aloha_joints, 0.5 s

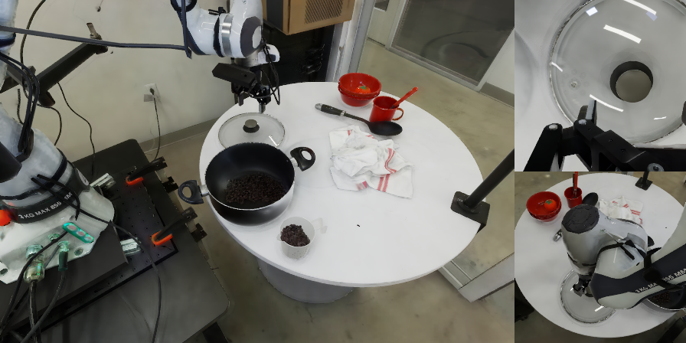R joints -10 40 25 -116 -32 149 18, 559 171 114, -1 0 -100, -34 94 1, 83. Camera 158 -479 634, 36 57 -74, 82 -57 -4
[-0.169, 0.703, 0.435, -2.016, -0.558, 2.595, 0.322, 0.94]

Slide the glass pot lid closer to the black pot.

[-0.118, 0.760, 0.372, -2.008, -0.581, 2.660, 0.345, 0.94]
